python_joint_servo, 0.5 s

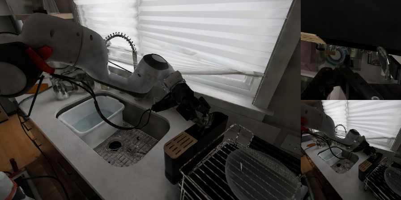R joints -29 27 12 -90 -74 103 105, 585 -444 213, -23 -88 -42, 97 -18 -15, 58. Camera 156 -567 560, 63 57 -52, 66 -75 -2
arm.servo_j([-0.515, 0.474, 0.212, -1.569, -1.299, 1.790, 1.831])
arm.gripper.move(0.058)

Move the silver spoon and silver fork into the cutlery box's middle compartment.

arm.servo_j([-0.516, 0.459, 0.210, -1.587, -1.297, 1.797, 1.835])
arm.gripper.move(0.074)
